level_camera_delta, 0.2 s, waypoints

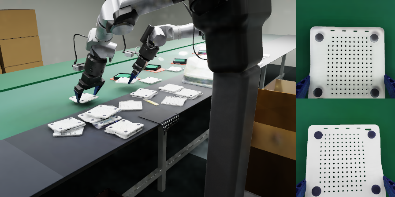R -91 411 1456, -55 82 16, 25 -3 97, 101. L -296 434 1229, -38 88 29, 58 -2 81, 101. Camera 454, 0 34 94, 100 0 0

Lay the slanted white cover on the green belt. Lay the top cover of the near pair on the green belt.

R488527507500507499489 L495513500500499500490
